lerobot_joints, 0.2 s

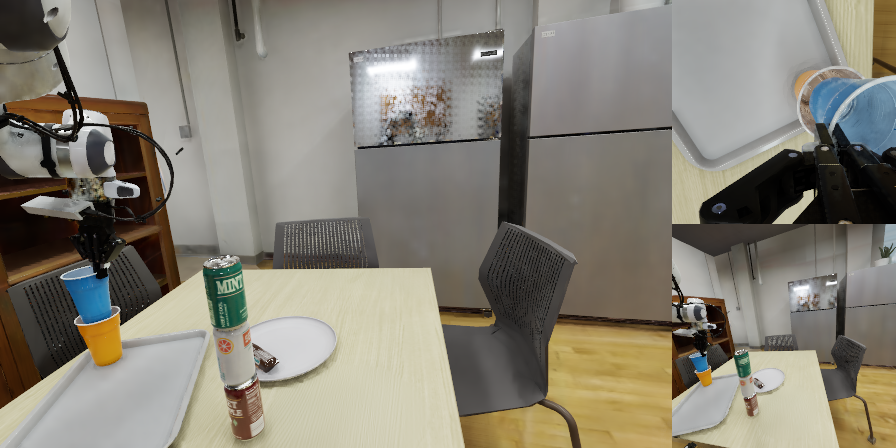R joints 20 33 18 -95 -3 126 32, 547 417 234, -6 12 -99, -4 99 12, 5. Camera -16 -327 485, 93 30 -24, 28 -96 -8
{"j1.pos": 19.9, "j2.pos": 32.7, "j3.pos": 17.9, "j4.pos": -94.5, "j5.pos": -2.8, "j6.pos": 126.3, "j7.pos": 32.4, "grip.pos": 6}

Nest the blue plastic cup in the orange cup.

{"j1.pos": 20.3, "j2.pos": 36.4, "j3.pos": 17.2, "j4.pos": -96.1, "j5.pos": -3.7, "j6.pos": 132.4, "j7.pos": 32.3, "grip.pos": 0}
